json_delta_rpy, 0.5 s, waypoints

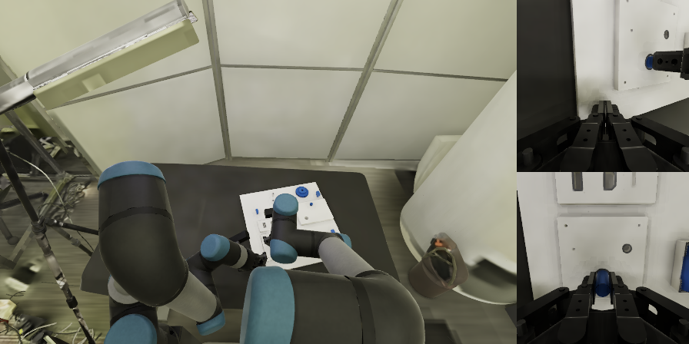R 331 -155 49, 0 0 -100, 21 -98 0, 15. L 260 -87 27, 12 -52 -84, 18 -82 54, 1. Camera -89 -55 959, 66 -2 -75, -1 -100 2

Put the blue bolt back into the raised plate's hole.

{"right": {"position": {"x": 7.2, "y": -5.0, "z": 20.8}, "grip": 0.00}, "left": {"position": {"x": 0.0, "y": 0.1, "z": 0.0}, "grip": 0.00}}
